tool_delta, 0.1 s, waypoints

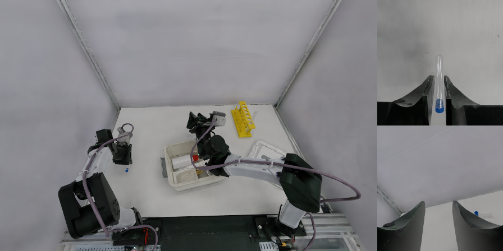R 23 484 457, -8 -27 96, 88 42 20, 33. L -317 727 366, 12 87 47, 99 -8 -9, 10. Camera 802, -1 77 63, 100 2 0

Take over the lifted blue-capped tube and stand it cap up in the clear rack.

R494504498499500498501 L538545462492493477490
